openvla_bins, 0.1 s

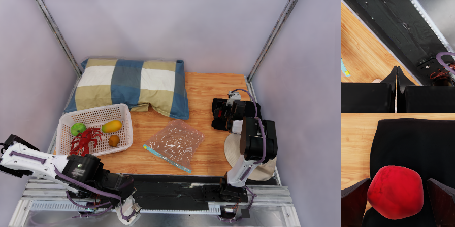R 301 -12 1052, -2 -44 90, 100 7 6, 84. L -158 280 670, 35 59 73, -68 69 -23, 0. Camera 919, 2 -54 -84

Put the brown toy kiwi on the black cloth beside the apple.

129 125 119 125 128 129 249 128 128 128 128 128 128 0
